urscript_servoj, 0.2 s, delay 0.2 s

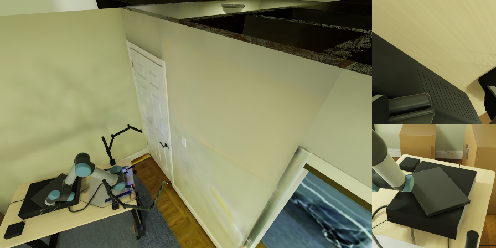R joints -170 -60 113 -180 -100 222, 650 208 20, 62 -7 -78, 48 82 31, 85. Camera -422 1311 1686, -20 -75 -63, -97 26 0
servoj([-2.9645, -1.0554, 1.9692, -3.1378, -1.7471, 3.8830])
rq_move(0)

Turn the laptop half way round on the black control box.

servoj([-2.9889, -1.0265, 1.9109, -3.1073, -1.7614, 3.9075])
